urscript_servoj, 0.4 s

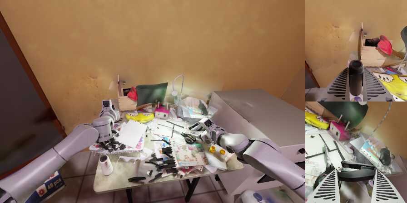R joints -54 -53 -16 -127 26 -49 -9, 610 -251 92, 83 9 -55, 41 -78 48, 107. L joints 41 43 25 -113 -64 25 53, 687 305 145, 88 22 -42, 24 -97 0, 38. Base. Camera 49 31 648, 83 1 -55, 3 -100 2
servoj([-0.9512, -0.9280, -0.2855, -2.2097, 0.4504, -0.8615, -0.1631]) # right
rq_move(28) # right
servoj([0.7191, 0.7584, 0.4281, -1.9771, -1.1101, 0.4304, 0.9317]) # left
rq_move(174) # left
set_base([0.000, 0.000, 0.0000])

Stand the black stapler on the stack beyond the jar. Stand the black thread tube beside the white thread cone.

servoj([-0.9548, -1.0860, -0.3164, -2.2059, 0.3778, -0.7484, -0.0517]) # right
rq_move(50) # right
servoj([0.8070, 0.7103, 0.3584, -2.0529, -1.0555, 0.4815, 0.9355]) # left
rq_move(255) # left
set_base([0.000, 0.000, 0.0001])
